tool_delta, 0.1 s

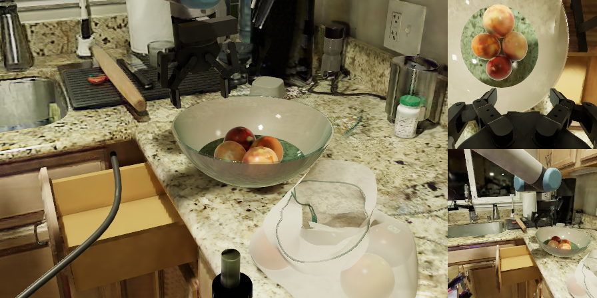R -41 353 883, 6 100 2, -92 7 -39, 85. Camera 488, 0 46 89, 100 0 0

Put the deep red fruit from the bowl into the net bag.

R526435525492499501501
